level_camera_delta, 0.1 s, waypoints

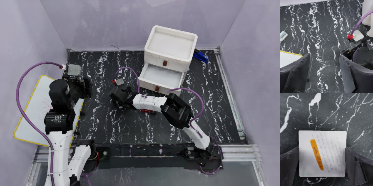R -117 955 501, -25 71 66, 93 -3 37, 77. L -257 652 427, 13 31 94, 99 1 -14, 54. Camera 975, -1 87 50, 100 1 0

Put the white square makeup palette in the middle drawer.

R500470500500500500485 L500500500500499500499
